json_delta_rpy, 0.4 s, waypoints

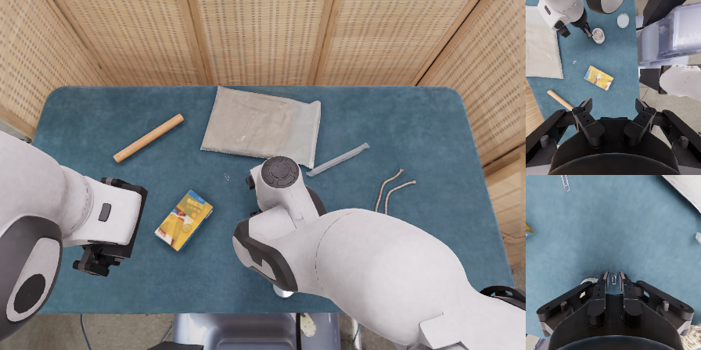R 467 -18 20, -1 0 -100, 49 -87 0, 22. L 337 242 326, 2 0 -100, -100 3 -2, 85. Camera 263 -6 860, 36 3 -93, 10 -100 0

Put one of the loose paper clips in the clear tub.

{"right": {"position": {"x": 0.1, "y": -0.1, "z": -0.7}, "grip": 0.00}}
